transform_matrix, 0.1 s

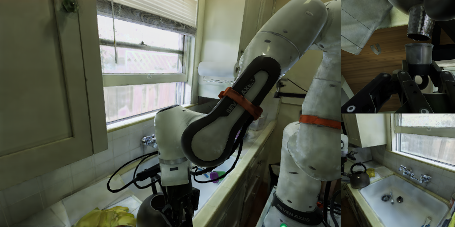R 216 316 163, -25 3 -97, -12 -99 0, 35. Camera 13 621 609, 64 -72 -28, -74 -67 3
matrix: 0.961 -0.125 -0.245 0.216 -0.121 -0.992 0.029 0.316 -0.247 0.002 -0.969 0.163; gripper: 0.035

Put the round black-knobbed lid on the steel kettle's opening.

matrix: 0.962 -0.119 -0.245 0.219 -0.116 -0.993 0.027 0.315 -0.247 0.002 -0.969 0.156; gripper: 0.000
